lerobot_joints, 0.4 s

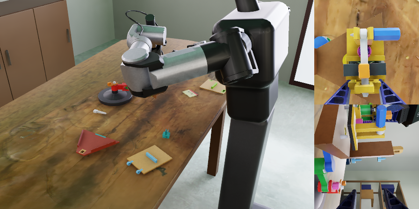R joints -19 -51 27 -81 -158 56 62, 408 -117 152, 31 95 2, -6 0 100, 33. L joints -68 58 -51 -117 80 68 95, 368 23 155, 17 -49 -86, -98 -21 -7, 34. Camera -241 1130 788, 40 -76 -51, -88 -47 0
{"right_j1.pos": -19.1, "right_j2.pos": -51.4, "right_j3.pos": 27.4, "right_j4.pos": -81.2, "right_j5.pos": -158.0, "right_j6.pos": 55.8, "right_j7.pos": 62.0, "right_grip.pos": 32, "left_j1.pos": -68.3, "left_j2.pos": 57.8, "left_j3.pos": -51.3, "left_j4.pos": -117.1, "left_j5.pos": 79.8, "left_j6.pos": 68.5, "left_j7.pos": 95.5, "left_grip.pos": 33}

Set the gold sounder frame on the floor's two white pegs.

{"right_j1.pos": -19.1, "right_j2.pos": -51.4, "right_j3.pos": 27.4, "right_j4.pos": -81.2, "right_j5.pos": -158.0, "right_j6.pos": 55.8, "right_j7.pos": 62.0, "right_grip.pos": 32, "left_j1.pos": -67.4, "left_j2.pos": 57.4, "left_j3.pos": -52.1, "left_j4.pos": -116.7, "left_j5.pos": 78.7, "left_j6.pos": 67.7, "left_j7.pos": 95.6, "left_grip.pos": 0}
